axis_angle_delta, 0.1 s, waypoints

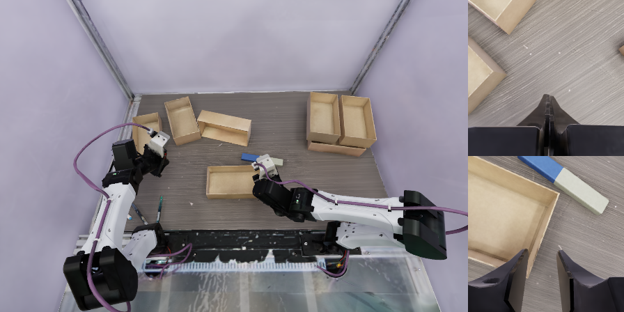R 203 -83 103, 81 20 -55, 36 -92 18, 33. L 279 284 132, 70 -39 -60, -54 -84 -9, 0. Camera -113 16 856, 49 2 -87, 0 -100 -3

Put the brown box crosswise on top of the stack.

right position: 0.4 -0.1 0.5; rotation: 0.38 0.35 -0.85 23.1; gripper: 3.9
left position: 1.6 2.1 2.0; rotation: -0.24 0.42 0.88 14.6
